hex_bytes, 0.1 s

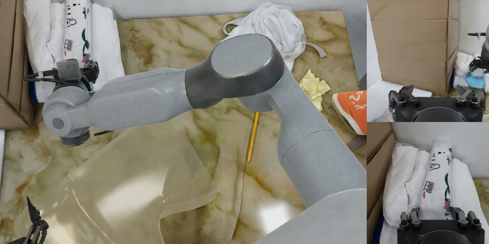R -267 972 523, -19 68 71, 98 6 20, 61. L -344 850 142, -38 25 89, 92 2 39, 89. Camera 1056, 0 94 35, 100 0 0

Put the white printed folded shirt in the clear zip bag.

81E7FE7858007F87FAC55800800800800800800000
